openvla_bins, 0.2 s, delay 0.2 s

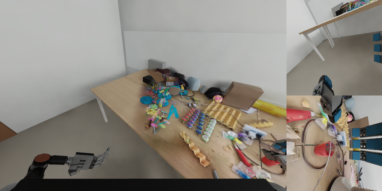R 778 329 559, 23 36 91, -94 33 11, 41, tips -99 -63 138, -102 -116 138, -77 -134 135, -50 -149 132. L -433 472 750, -28 -21 94, 96 -12 26, 144, tips -104 36 147, -157 205 127, -127 221 126, -95 235 127. Base. Camera 729, 0 -81 -58

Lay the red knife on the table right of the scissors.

127 125 137 121 143 141 77 128 128 128 128 128 128 128 128 128 128 128 128 128 128 128 128 128 128 254 128 128 128 128 128 128 128 128 128 128 128 128 128 128 128
